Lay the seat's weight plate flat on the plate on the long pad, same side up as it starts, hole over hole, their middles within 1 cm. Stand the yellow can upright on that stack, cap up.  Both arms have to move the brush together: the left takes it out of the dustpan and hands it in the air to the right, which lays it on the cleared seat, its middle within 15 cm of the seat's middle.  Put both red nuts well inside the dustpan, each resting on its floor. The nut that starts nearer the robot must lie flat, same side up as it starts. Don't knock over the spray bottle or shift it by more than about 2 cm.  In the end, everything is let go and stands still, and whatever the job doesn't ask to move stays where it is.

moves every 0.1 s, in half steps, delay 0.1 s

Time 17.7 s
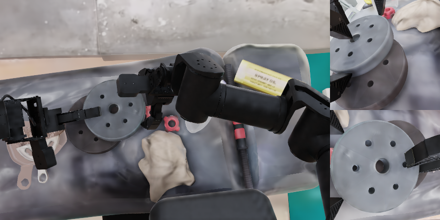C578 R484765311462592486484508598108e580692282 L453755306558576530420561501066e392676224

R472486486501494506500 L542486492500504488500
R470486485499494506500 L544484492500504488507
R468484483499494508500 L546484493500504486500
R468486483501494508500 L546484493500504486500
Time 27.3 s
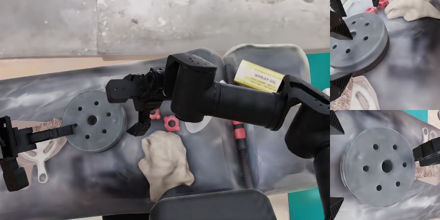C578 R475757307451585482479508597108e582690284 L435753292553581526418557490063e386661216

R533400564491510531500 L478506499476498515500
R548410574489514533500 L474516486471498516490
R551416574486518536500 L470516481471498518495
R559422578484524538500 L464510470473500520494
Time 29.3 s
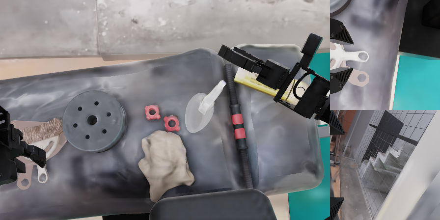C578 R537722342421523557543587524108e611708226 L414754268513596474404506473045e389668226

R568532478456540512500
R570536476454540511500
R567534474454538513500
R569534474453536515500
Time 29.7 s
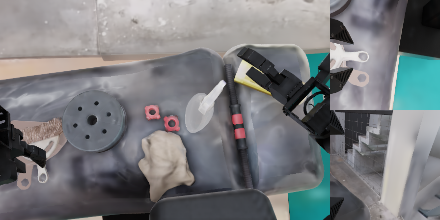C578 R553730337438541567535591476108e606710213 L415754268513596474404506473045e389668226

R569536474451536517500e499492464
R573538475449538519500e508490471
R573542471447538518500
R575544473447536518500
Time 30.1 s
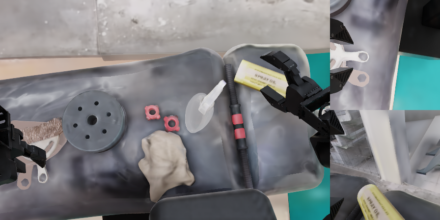C578 R568739331450560562512576436108e605709208 L415754268513596474404506473045e389668226

R572540477448536521500e509498507
R571544484450536523500e521496519
R567552484450534521500
R554558494457530520500
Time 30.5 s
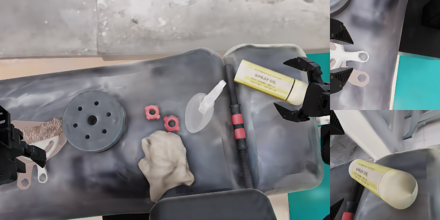C578 R582749326453574548482545413108e606709211 L415754268513596474404506473045e389668226

R540558506463526519500e526496542
R521542507476516513500e534488529
R509526505490508502500
R500512502
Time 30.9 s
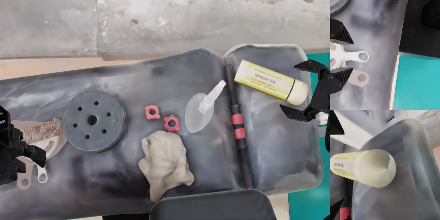C578 R587757327452578540467527409108e609709217 L415754268513596474404506473045e389668226

R502504500e508496503
R502502500e508496501
R502504498
R500504498
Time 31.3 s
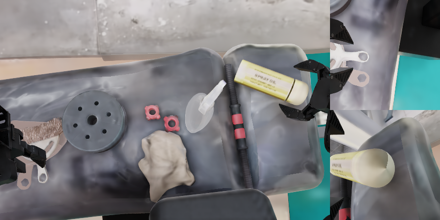C578 R587758327452578541466527410108e610709217 L415754268513596474404506473045e390668226

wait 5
R498504502 L500504500
R495508503498502500500 L500508500
R491522509496504497500 L502520500502500498492
R485532516497508495500e498502516 L502532498502502498492
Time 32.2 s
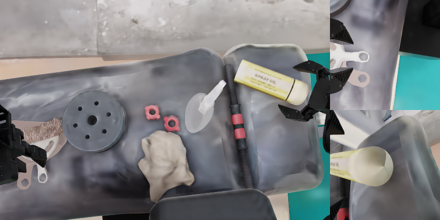C578 R587760328454579540465526410108e610709218 L415756269513596475404507473044e390669227

R475542520496506497500e495504519 L503542496500502498494
R472546522496502497500 L503548496
R476540523 L501546496
R477534521 L501540496
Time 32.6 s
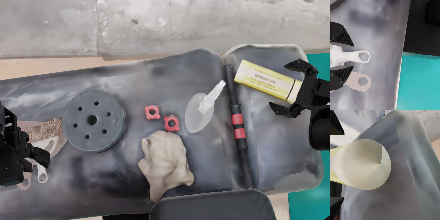C578 R582770332457581540462524411108e608710222 L415765269514596476404507475038e392673228

R484522514 L500526498
R489512508 L500514498
R495504505502500500460 L498506498500500500463
R497500504502500500460 L499504496500500500463
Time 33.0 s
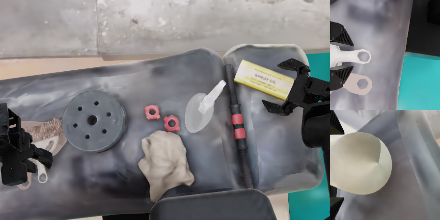C578 R580773333457581540462524411104e607711224 L415769269514596475404507474028e393675229

R500498502500500500460 L500502498500500500473
R500500500500500500460 L500500498500500500476
R500500500500500500460 L498500498500500500476
R498500500500500500460 L499502496498500500476
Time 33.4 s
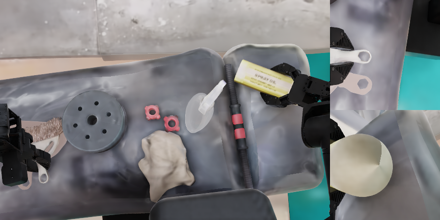C578 R580773334457581540462525411071e606711224 L415769269514596476404507475025e393675229

R498500500500500500460
R498500500500500500460
hold
hold
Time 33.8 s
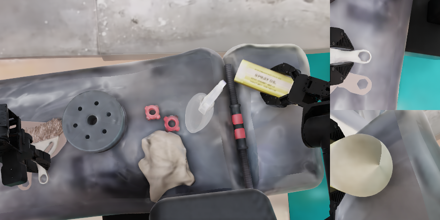C578 R580773334457581541462525411071e607711224 L415769268514596475404507474025e393676229

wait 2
R496490499
R494480501500496500490
R481444507505488495490
R470416514509480491490
R446396524516466488490
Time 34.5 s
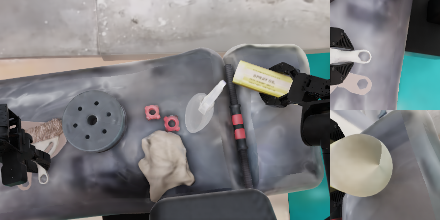C578 R576764333456581538470527408071e608710226 L415769268514596475404507474025e393676229

R435396527519458483490
R421404529523450479490
R417416526525446480490
R414428523526444478490e535466574
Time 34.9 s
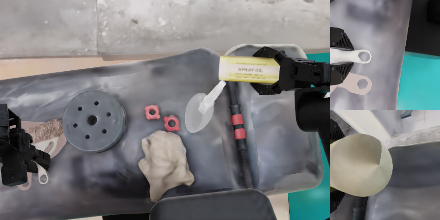C578 R560747337454582533507541409071e613706237 L415769268514596475404507474025e393676229

R411432525528442476490e532460584
R410438521530442476490
R412444519530444478490
R411450515530444478490
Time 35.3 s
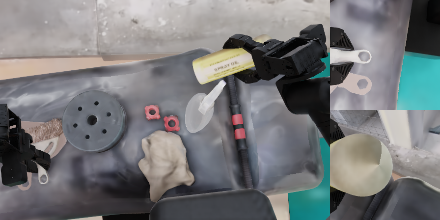C578 R541736340455584530549552430071e615700252 L415769268514596475404507474025e393676229

R407452514532442476490
R403456510534444479490e482464578
R400458505535446483490e477466571
R400468493537446483490
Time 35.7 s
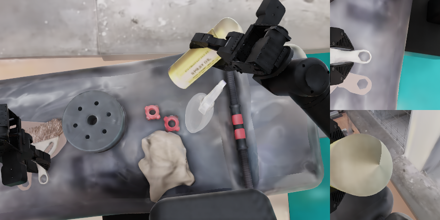C578 R521728340455584531579554470071e611696265 L415769268514596475404507474025e393676229

R395470486538448488490
R389476473538448492490
R390482467539450494490
R393488456539452496490
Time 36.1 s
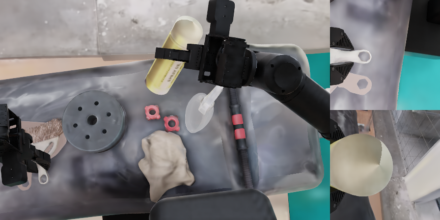C578 R499725335448578536586549517071e604693274 L415769268514596475404507474025e393676229

R397490448537452497490
R397492442535450497490
R398492440535450495490
R398490438533448495490e444498522
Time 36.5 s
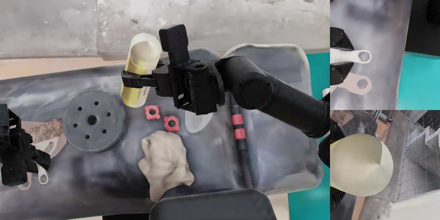C578 R478725324438570535573536558071e595693278 L415769268514596475404507474025e393676229

R400488438531448495490e438492525
R401492443529450492490
R402494441530448490490
R413508448528454490490
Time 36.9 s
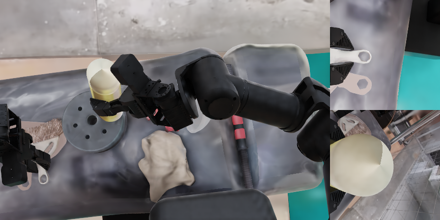C578 R457725310430568523545517587071e583690283 L415769268514596475404507474025e393676229

R424522456524460489490
R450534470515474492490
R470532485511484496490
R488526496504494499490
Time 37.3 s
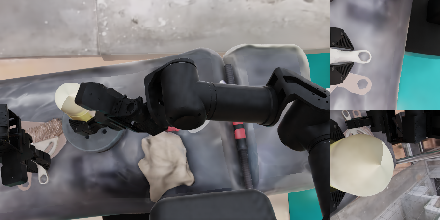C578 R447730303430569517527504596071e574686287 L415769268514596475404507474025e393676229

R496512501
R499504504
R501504504
R501500506
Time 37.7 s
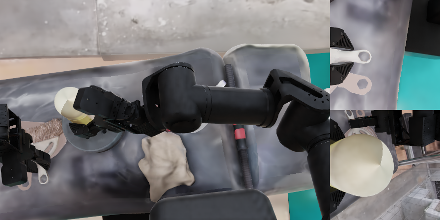C578 R446734302429569516525503597071e573686287 L415769268514596475404507474025e393676229

R501498506e501492506
R501498506
R501498504
R501498504
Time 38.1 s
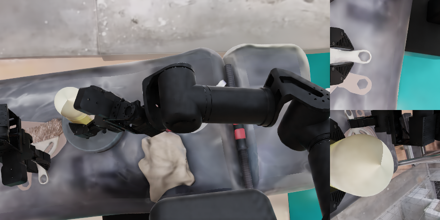C578 R445734302429569516525503597071e573686287 L415769268514596475404507474025e393676229

R501498504
R501498504
hold
hold
hold
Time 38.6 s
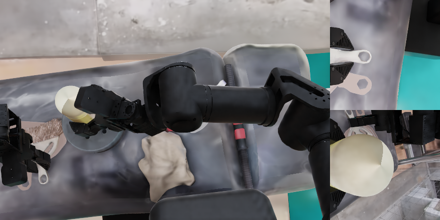C578 R446734303429569517526503597071e573686287 L415769268514596475404507474025e393676229

hold
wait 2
R498500500500500500518 L498490500500498500490
R498500500500500500518 L494480497
R509492495500498500535 L489460492499486504490
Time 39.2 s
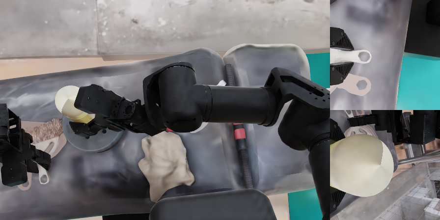C578 R446733303429569517526503597080e574685287 L415768268515596475404508474025e392673227

R519486493500498498527 L492444489499476508490
R546472487498498500517 L500452484495468509490
R567460474496494501507 L519466483493460509490
R583472460494490501500 L533478485490456511490
